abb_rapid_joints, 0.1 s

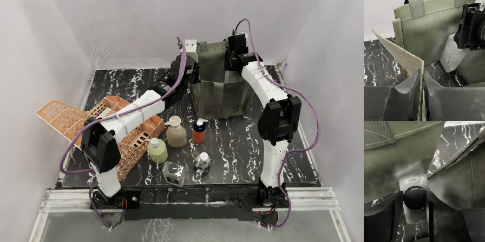R joints 13 122 117 -34 20 11, 566 -218 196, 79 -16 -59, -15 -99 6, 34. L joints -42 106 96 -4 -21 -15, 451 -35 290, 92 -33 -22, -30 -94 16, 3. Camera -125 10 846, 51 2 -86, 0 -100 -2
T_ROB_R: MoveAbsJ [13.2,122.4,117.3,-34.1,19.6,11.5], vmax, fine, tool0;
T_ROB_R: g_MoveTo 33.6;
T_ROB_L: MoveAbsJ [-41.8,105.9,96.1,-4.5,-21.2,-15.4], vmax, fine, tool0;
T_ROB_L: g_MoveTo 2.8;

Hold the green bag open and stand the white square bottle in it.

T_ROB_R: MoveAbsJ [11.4,121.4,112.4,-29.1,17.5,10.5], vmax, fine, tool0;
T_ROB_R: g_MoveTo 0.0;
T_ROB_L: MoveAbsJ [-41.9,106.1,96.8,-5.8,-21.2,-15.4], vmax, fine, tool0;
T_ROB_L: g_MoveTo 0.0;
